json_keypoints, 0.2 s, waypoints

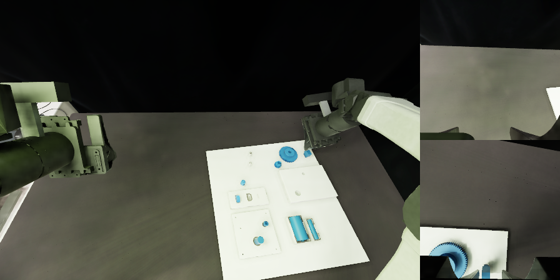R 442 -350 46, 35 2 -94, 13 -99 2, 31. L 333 245 234, 74 -1 -67, -1 -100 0, 72. Camera 142 13 564, 56 -3 -83, -5 -100 0
{"right": {"points": [400.6, -352.8, 158.9, 439.2, -324.6, 45.9, 445.6, -375.3, 47.0]}, "left": {"points": [244.2, 246.4, 314.6, 332.7, 199.2, 234.2, 334.0, 291.4, 234.3]}}

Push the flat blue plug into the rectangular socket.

{"right": {"points": [398.1, -348.2, 146.6, 432.4, -318.3, 32.5, 439.0, -370.1, 32.9]}, "left": {"points": [244.2, 246.5, 314.5, 332.7, 199.3, 234.1, 334.0, 291.5, 234.3]}}
